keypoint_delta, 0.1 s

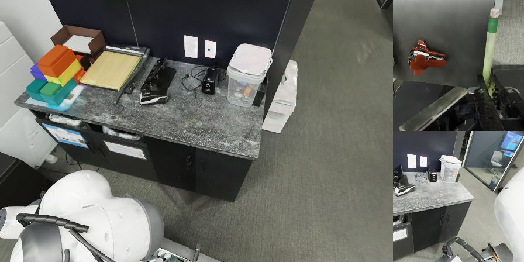R -434 939 193, 29 94 16, -91 22 35, 7. Camera 1017, 0 82 58, 100 0 0

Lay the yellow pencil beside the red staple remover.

R514505464502494518514492512
